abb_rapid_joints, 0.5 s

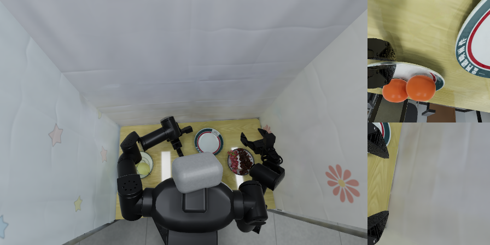R joints 18 -7 -28 -154 19 70 60, 380 -340 244, 80 21 -57, 26 -97 1, 92. L joints -48 21 -76 -79 22 78 -79, 218 34 28, -72 -37 -59, -53 -27 80, 5. Camera 57 45 1373, 30 0 -95, 3 -100 1
T_ROB_R: MoveAbsJ [17.8,-6.5,-27.8,-153.6,18.7,69.8,60.0], vmax, fine, tool0;
T_ROB_R: g_MoveTo 92.4;
T_ROB_L: MoveAbsJ [-48.2,21.0,-75.6,-78.8,22.2,78.3,-78.7], vmax, fine, tool0;
T_ROB_L: g_MoveTo 4.6;

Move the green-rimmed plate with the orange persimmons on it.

T_ROB_L: MoveAbsJ [-48.3,20.6,-75.8,-78.1,22.3,77.9,-79.2], vmax, fine, tool0;
T_ROB_L: g_MoveTo 22.2;
